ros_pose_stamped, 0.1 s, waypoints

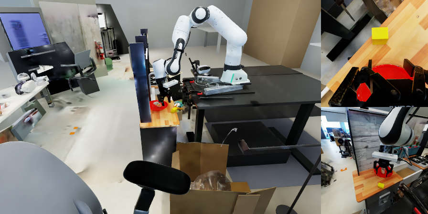R 527 123 62, -18 18 -97, 69 72 1, 72. Camera 590 1349 701, -1 -88 -48, -100 3 -3
pose: {position: {x: 0.5268, y: 0.1227, z: 0.0619}, orientation: {x: -0.368, y: -0.920, z: -0.051, w: 0.121}}
gripper: {position: 0.0725}

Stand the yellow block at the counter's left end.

pose: {position: {x: 0.4961, y: 0.1368, z: 0.0677}, orientation: {x: -0.361, y: -0.918, z: -0.062, w: 0.153}}
gripper: {position: 0.0721}
